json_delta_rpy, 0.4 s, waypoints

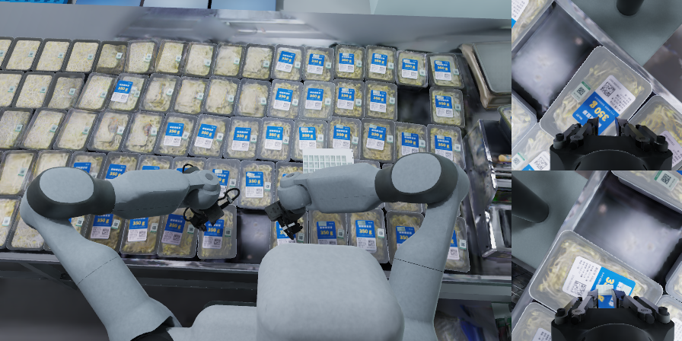R 406 -43 70, 0 1 -100, 85 53 1, 22. L 395 203 101, 0 0 -100, -67 74 0, 26. Camera -43 35 1319, 47 2 -88, 5 -100 0

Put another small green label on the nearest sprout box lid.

{"right": {"position": {"x": 0.1, "y": -0.5, "z": -0.7}, "rotation": {"roll": -0.1, "pitch": 0.0, "yaw": 0.0}, "grip": 0.42}, "left": {"position": {"x": -0.1, "y": -0.2, "z": 0.1}, "rotation": {"roll": 0.0, "pitch": 0.0, "yaw": -0.1}, "grip": 0.28}}
